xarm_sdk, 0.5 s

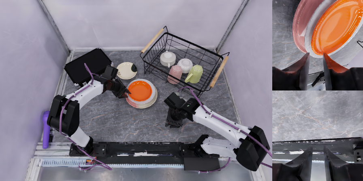R 122 -139 101, 16 16 -97, -24 -95 -20, 21. L 307 92 107, 30 -42 -86, 51 -69 51, 22. Camera -154 7 969, 49 3 -87, 2 -100 -3
right.set_servo_cartesian([121.6, -139.0, 100.6, -168.5, -6.7, -15.4])
right.set_gripper_position(211)
left.set_servo_cartesian([306.7, 91.8, 106.5, 149.1, 0.7, 36.3])
left.set_gripper_position(218)

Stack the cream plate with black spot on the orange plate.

right.set_servo_cartesian([121.8, -138.9, 100.7, -168.4, -6.7, -15.4])
right.set_gripper_position(215)
left.set_servo_cartesian([397.2, 137.1, 97.7, 132.2, -3.0, 64.8])
left.set_gripper_position(225)
